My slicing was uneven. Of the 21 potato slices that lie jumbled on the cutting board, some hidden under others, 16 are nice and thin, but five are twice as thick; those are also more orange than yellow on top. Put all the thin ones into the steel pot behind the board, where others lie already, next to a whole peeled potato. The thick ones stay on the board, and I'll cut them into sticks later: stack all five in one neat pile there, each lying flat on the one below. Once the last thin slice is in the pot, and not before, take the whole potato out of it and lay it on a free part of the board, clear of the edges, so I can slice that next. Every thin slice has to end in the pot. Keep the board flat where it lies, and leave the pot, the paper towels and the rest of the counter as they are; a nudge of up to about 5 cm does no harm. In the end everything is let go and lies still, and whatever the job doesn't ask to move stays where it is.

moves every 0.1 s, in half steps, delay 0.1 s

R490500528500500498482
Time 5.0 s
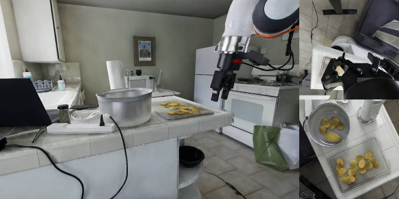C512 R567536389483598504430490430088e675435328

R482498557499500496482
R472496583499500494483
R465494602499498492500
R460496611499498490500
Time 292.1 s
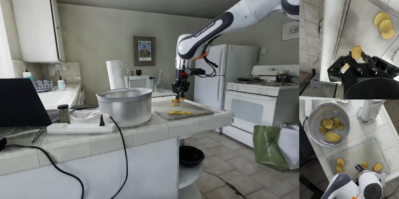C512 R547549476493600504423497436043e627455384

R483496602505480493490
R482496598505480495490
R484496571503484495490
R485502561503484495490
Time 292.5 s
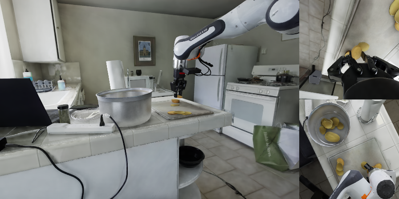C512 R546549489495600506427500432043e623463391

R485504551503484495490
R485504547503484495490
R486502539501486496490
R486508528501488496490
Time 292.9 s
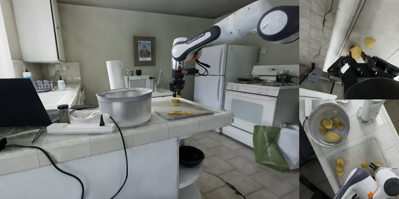C512 R546550497495600508430502429043e621470396

R487512522502490498490
R488514516502490498490
R490512512500490498490
R491510507502490498490
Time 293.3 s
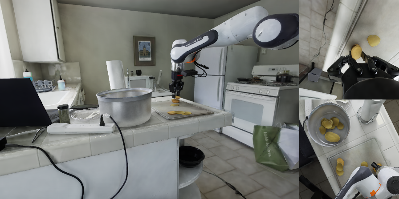C512 R545553500496600508430503428043e620475398

R491510505502490498490
R490508503502490498490
R490506503502490498490
R488504504502492500490
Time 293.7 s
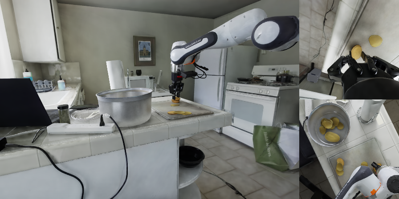C512 R545555500496600507430503428043e619476399

R489500506502492500490
R489498506502492500490
R489498506502492500490
R488498504502492500490
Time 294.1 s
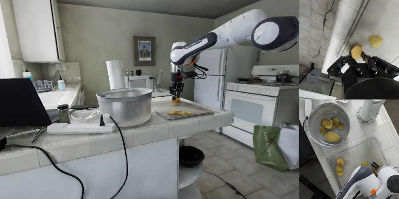C512 R545555500496600507431503428043e619477399

R488498504502492500490
R490498501
R493500497
R495500495
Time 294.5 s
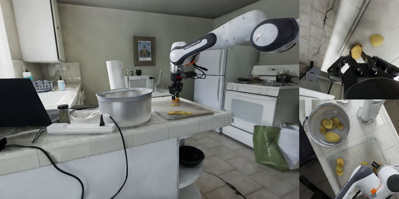C512 R544555501496600509433504426043e619478399

R499500494
R499498496
hold
hold
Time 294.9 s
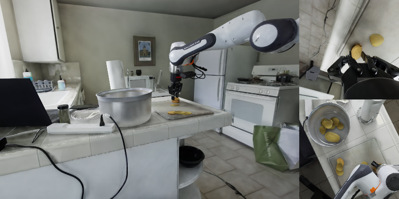C512 R544555501497600509434505425043e618478399

R501500496
hold
hold
hold
hold
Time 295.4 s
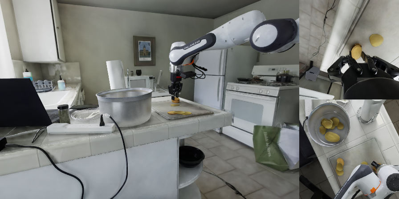C512 R544555501496600508433504426043e618478399

hold
R502498500500500500514
R502498500500500500512
R502498500500500500512
hold
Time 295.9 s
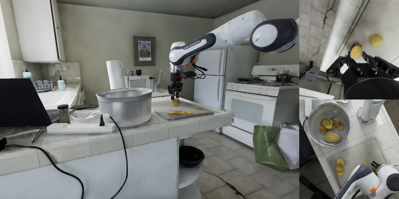C512 R544555501496600508433504426054e618478399

hold
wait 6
R499490490
R500480484
R496476470498484498516
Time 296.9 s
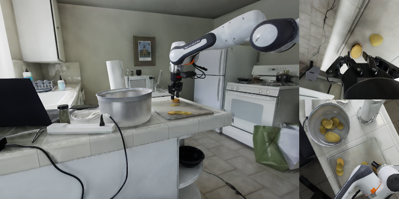C512 R544554501496600509433504426055e618478399

R494478456497470494516
R492486447495458495515
R491494443497452492500
R496500444497450492500
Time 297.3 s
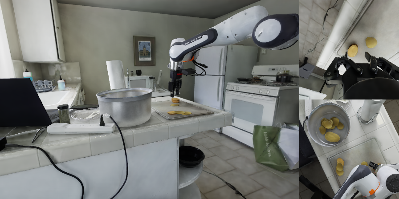C512 R542550496496600506448503414071e619474397

R498504446497450490500
R500506447499448490500
R501506449499448490500
R501508451499448492500
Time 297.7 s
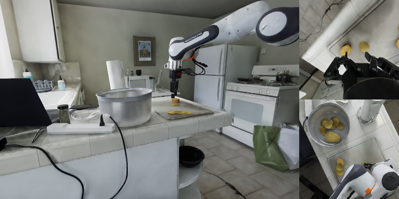C512 R540551489496600502470501405071e620471395

R503508453499452492500
R505506467501464494500
R508506473501470494500
R509504476501472496500
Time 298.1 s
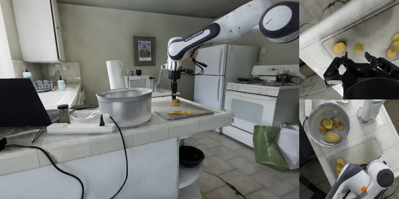C512 R539551483498600500492499400071e620469393

R508504483501478496500
R508504485503482495500
R506506485503484495500
R506506483503488495500
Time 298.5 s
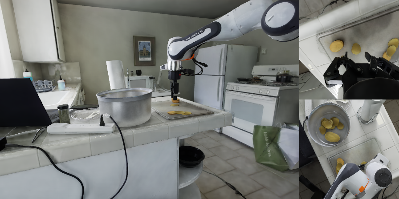C512 R539552480499600498504498400071e621467393

R503506481504492497500
R506504487504496497500
R505502493506498497500
R506502499506498497500
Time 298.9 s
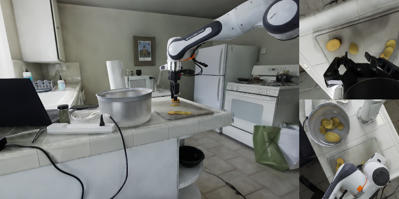C512 R539552477499600497507497400071e621466392

R505504503506500499500
R503504504506500499500
R503504506506500499500
R503504504
